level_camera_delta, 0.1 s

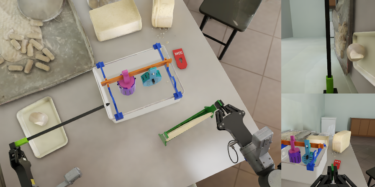R 235 802 245, -51 1 86, 86 -1 51, 4. L -381 855 125, -44 0 90, 2 100 1, 15. Camera 968, 0 94 33, 100 0 0

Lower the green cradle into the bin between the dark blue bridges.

R478454490514507510496 L500500500500500500485
